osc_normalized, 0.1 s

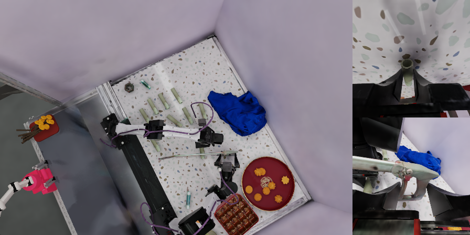R 464 -152 131, 61 79 -7, 77 -56 31, 69. L 378 -40 19, 0 1 -100, 91 -42 0, 25. Camera 219 -13 1434, 9 13 -99, 84 -54 0

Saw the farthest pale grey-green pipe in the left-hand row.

[0.001, 0.000, 0.020, 0.001, -0.007, 0.000, 0.32, 0.000, 0.001, 0.003, 0.000, 0.000, 0.000, 1.00]
